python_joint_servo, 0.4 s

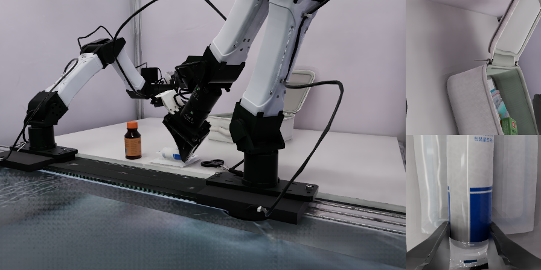R joints 61 69 21 -2 -7 -30, 129 -69 36, 21 63 -75, 97 -1 26, 21. L joints 3 145 99 44 48 -58, 622 192 134, 71 -71 -1, -35 -37 86, 85. Camera -570 -490 237, 87 46 -19, 47 -88 0
right.servo_j([1.073, 1.199, 0.365, -0.031, -0.115, -0.531])
right.gripper.move(0.021)
left.servo_j([0.049, 2.525, 1.731, 0.761, 0.830, -1.019])
left.gripper.move(0.085)

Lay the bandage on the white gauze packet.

right.servo_j([1.067, 1.214, 0.366, -0.005, -0.112, -0.531])
right.gripper.move(0.000)
left.gripper.move(0.086)
